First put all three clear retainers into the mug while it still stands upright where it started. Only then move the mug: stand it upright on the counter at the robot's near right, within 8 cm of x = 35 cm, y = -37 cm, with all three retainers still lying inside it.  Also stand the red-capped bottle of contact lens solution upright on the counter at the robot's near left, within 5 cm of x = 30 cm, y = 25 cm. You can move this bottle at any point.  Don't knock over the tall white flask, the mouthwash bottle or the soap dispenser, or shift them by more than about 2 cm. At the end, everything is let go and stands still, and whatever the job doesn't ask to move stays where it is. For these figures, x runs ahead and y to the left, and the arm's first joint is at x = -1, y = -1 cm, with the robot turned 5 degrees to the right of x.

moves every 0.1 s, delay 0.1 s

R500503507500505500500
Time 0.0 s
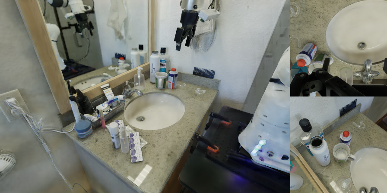C530 R544542433493599514434506425088e624451335

R500506514500511500500
R500511526500519501500
R499514536501524501500
R498516544501529501500
R496518548501531500500
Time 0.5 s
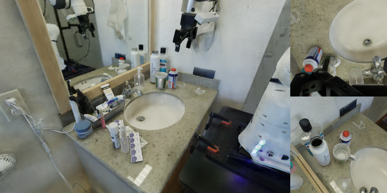C530 R546546439494599514420504441088e620450339

R496519550502533500500
R495521551502533499500
R496522551502534499500
R497522551502534499500
R497522551502534499500
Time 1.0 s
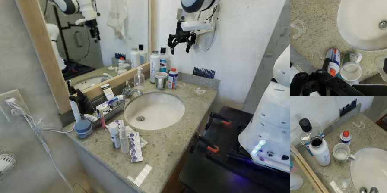C530 R546554453500599516402503478088e609450350

R497523551502534500500
R497524550502533500500
R497525549502533500500
R498526549502533500500
R498526549502534500500
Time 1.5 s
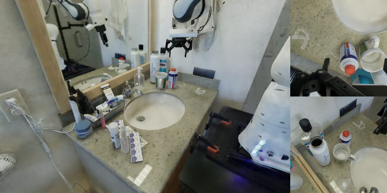C530 R546563468505599515402502520088e599452364

R499527549502534500500
R500528549502534499500
R501529548502534499500
R501530547502533499500
R501528543501531499500
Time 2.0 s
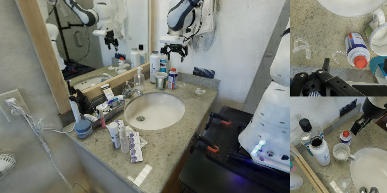C530 R547574482510599513419501559088e591458377

R500526540501529500500
R499522533500525500500
R498518527500522500500
R497510518499515500500
R496503511499509500500
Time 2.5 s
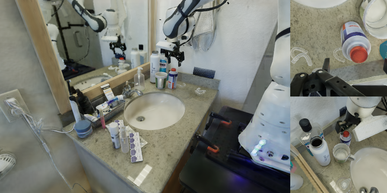C530 R548583492514598511439500579088e585465387

R496498506499505500500
R497496503499503500500
R497496502
R498497501
R498498501
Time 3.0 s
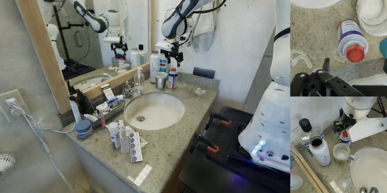C530 R548583493514598510442500581088e583467389

R498499501
hold
hold
hold
hold
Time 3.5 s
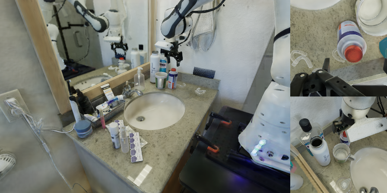C530 R547583494515598510443501582088e583467389

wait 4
R500509500
R500519500
R501533501
R501543502
R501546503
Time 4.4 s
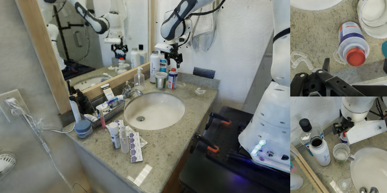C530 R548589493515598508443502582088e581469391

R502544503
R502536503
R502529503
R501517502
R500509502
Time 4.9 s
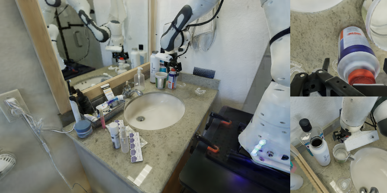C530 R548602494516598508443503582088e578474396

R499503502
R499501502
R499500502
hold
hold
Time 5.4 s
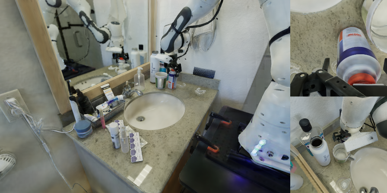C530 R548603495516598509442502582088e578475396

hold
R501502498
R501502497
R500501497
R499500497
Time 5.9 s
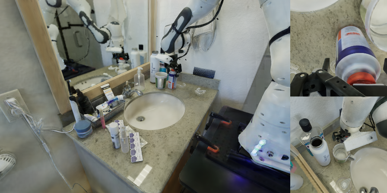C530 R548603495515598510443500582088e578475396

R499498498
R499498499
R500498499
R501498500
R501498500
R501498500500500500460
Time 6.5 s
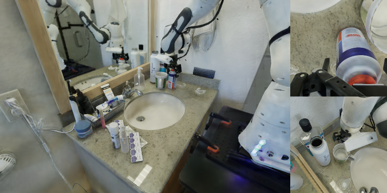C530 R548604495515598510443501582088e578475396

R500498499500500500460
R500498499500500500460
R500499499500500500460
R500500499500500500460
R500501499500500500460
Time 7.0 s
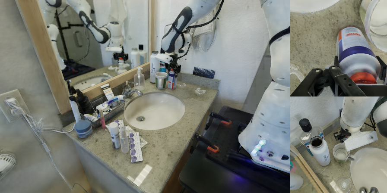C530 R548603495514598510443500582059e579475396

R500501499500500500460
R500501499500500500460
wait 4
R504490496
R507480494
R504468479
R501456466500498500490
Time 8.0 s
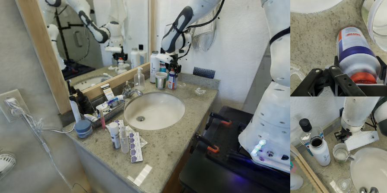C530 R549602493514599510443500582059e580472393

R488461444500496499490
R477469426500495499490
R471480413500494498490
R468488409501494498490
R470491411502493499490
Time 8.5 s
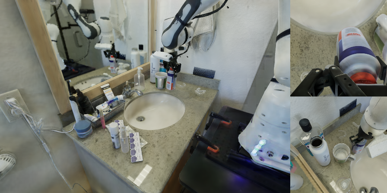C530 R541595471513599508439502579059e583463382

R472491414503493499490
R474490417503493500490
R475489418504494500490
R476488419504494501490
R476488419504494501490
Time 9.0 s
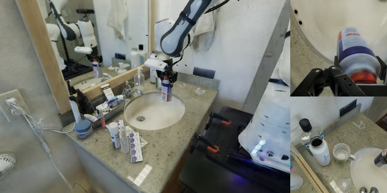C530 R528596433514599509433503574059e586456367

R477488419503494501490
R477487420503493501490
R477487420504493501490
R478487420504494501490
R479487419503494501490
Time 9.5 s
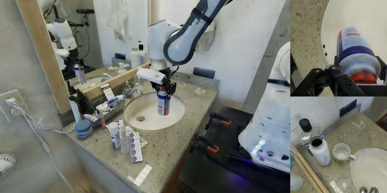C530 R519596399513599510427503568059e591452356

R480487418503494501490
R482487418502494501490
R483487417502495501490
R485486421501496500490
R486486425501496500490
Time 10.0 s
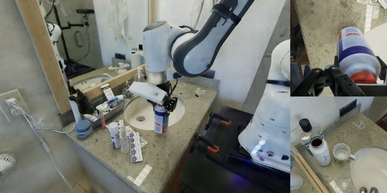C530 R514595366511599513421501562059e593451347

R486487433501497500490
R486489439501497500490
R487499450
R486508459500498500490
R485517473
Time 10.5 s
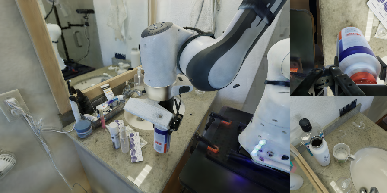C530 R513595343510598515418500558059e593451343

R484524483
R482525492
R481523496
R480514498
R479506500
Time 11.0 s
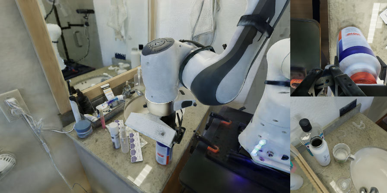C530 R514603338511598514418501557059e587452344

R480503501
R482503501
R483503501
R484503501
R489503500
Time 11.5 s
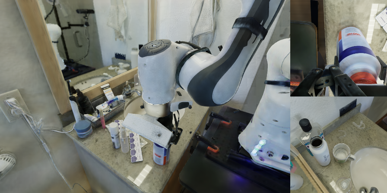C530 R511603339510598514418500557059e585453344

R494503499
R499503498
R503503498
R504503498
R505503498
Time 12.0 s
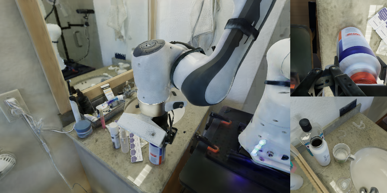C530 R508603339509599514418500557059e582454345

R505503498
R505503498
R505503498
R505503498
R505503498
R505502498500500499529
R505502498500500499529
R505502498500500499529
R504500498500500500522
R501487499500500500512
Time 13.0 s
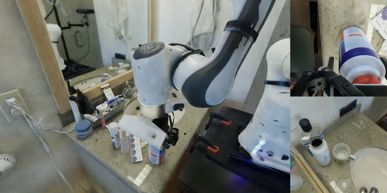C530 R510605339511598514418501557085e582454345

R499475500
R499455499
R501438499
R505424506500497500500
R509416514499495500500
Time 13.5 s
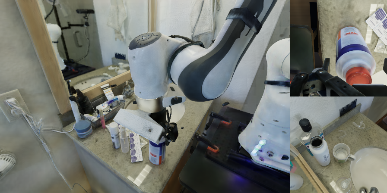C530 R507597339511598514419500558087e586453344

R518440538498490499500
R524468559497486498500
R529495574496484496500
R533513581496483495500
R531519582496482496500
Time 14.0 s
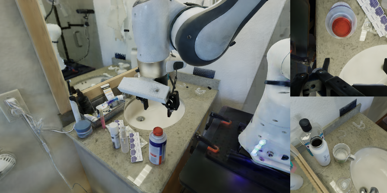C530 R510581355511598514412503548087e601450343

R528520581497481497500
R527520579497480497500
R525520579496480497500
R525520578496480497500
R525520578496480497500
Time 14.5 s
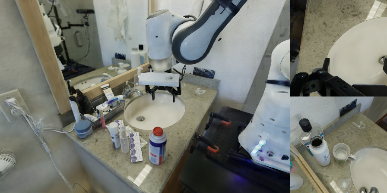C530 R520589389512598513404509526087e598450350

R524519579497480497500
R522518579497480497500
R522517580497480497500
R522518581497480497500
R523518581497480496500
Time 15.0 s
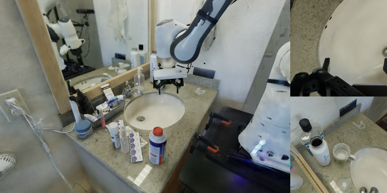C530 R530597419513598512401513504087e591453361

R523518582497480496500
R524517582497480496500
R524517582497480497500
R525517581496481497500
R525516581496481498500
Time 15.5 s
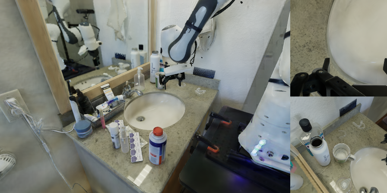C530 R540602446516598513403518483087e584458373

R525516580495481498500
R524516581495481499500
R525515580496482499500
R525515580495482499500
R522514574495483499500
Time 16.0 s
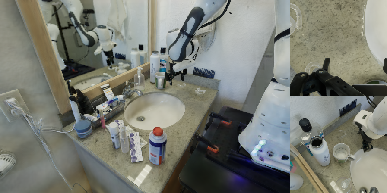C530 R553608475518597513410522462087e581468388

R520512568495484499500
R515509556495487500500
R511506547495489500500
R503502529496493501500
R497498516496496502500
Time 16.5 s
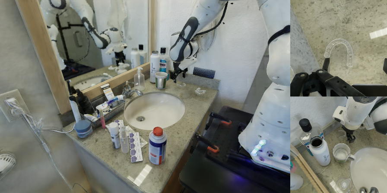C530 R564614499520597514420524446087e582478402

R494495505497498503500
R493493500497499503500
R495492499497499503500
R497492499497500503500
R498492499497500502500
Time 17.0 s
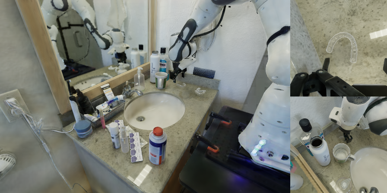C530 R562615501519597513420523444087e582481404

R500493499
R500495498
R500496497
R500497496
R500498497
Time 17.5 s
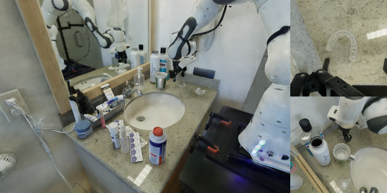C530 R562614501517598511420521444087e583481404

R501499497
R502500497
R502500497
R502500497
R501500498
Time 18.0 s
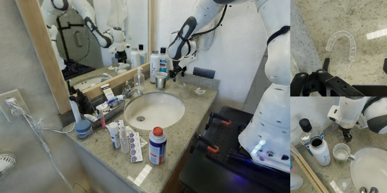C530 R562613501517598511420521444087e583480404

hold
hold
hold
hold
hold
R501509503501500500460
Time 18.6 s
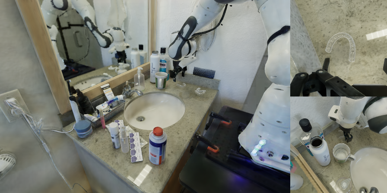C530 R562613500517598511420520444087e583480404

R503518505501501500460
R504524506501501500460
R504530507501501500460
R503530508501501501462
R502528508501501501472
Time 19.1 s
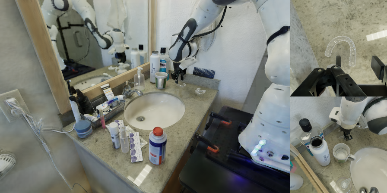C530 R563618499518598510420520443044e582482405

R501523509502501501482
R499519510502501500492
R498514510
R498511510
R498509510
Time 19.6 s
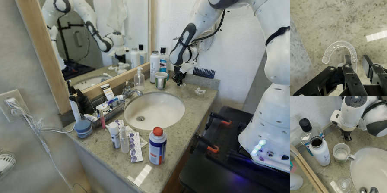C530 R564622499517598510420520444026e582484407

R498508510
R498508509
R498506507
R498504505
R500500500
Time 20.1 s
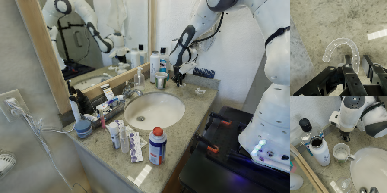C530 R564624501517598512419521445026e581486408

R500500500
hold
hold
R500501498500500500474
R500502498500500500474
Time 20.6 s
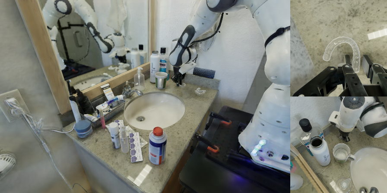C530 R564624502517598512419521445023e581486408

R500502498500500500477
R500501498500500500487
R500501498500500500492
R500501498500500500492
R500501498500500500492
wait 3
R500501498
R500501498
R500501498
R500501498
R500501498
R499491497
R498481495
R494464490500501501492
R491447484500502502492
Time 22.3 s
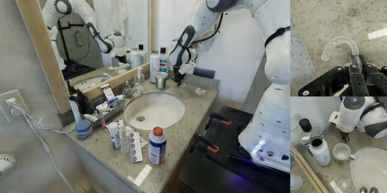C530 R563624501517598512419521445008e581484406

R480432472501507506492
R472423460501512509492
R462423455501518514492
R457426454501522517492
R456437463501524520492
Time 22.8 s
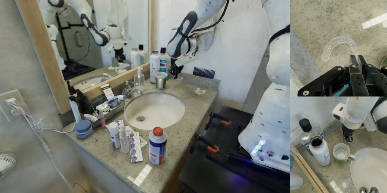C530 R550603494507599516410513459008e583473397

R458447474502525521492
R460458488503526521492
R462466498504526521492
R463474505504525520492
R464479509504523519492
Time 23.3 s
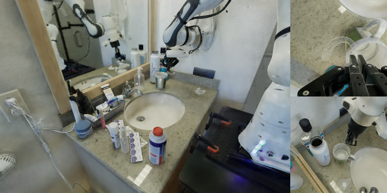C530 R534590491487597522401488491008e585466388

R468483511503520517492
R471486513503518515492
R476489513502515512492
R479492513502512510492
R485493511501507507492
